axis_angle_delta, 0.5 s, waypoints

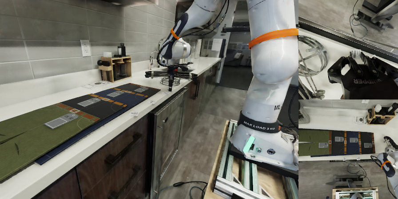R 496 -272 209, 0 -1 -100, -38 92 -1, 39. Camera 80 649 523, 50 -78 -37, -83 -55 3

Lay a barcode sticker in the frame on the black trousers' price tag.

position: 0.3 1.2 6.8; rotation: 0.54 0.74 -0.41 0.5; gripper: 3.2
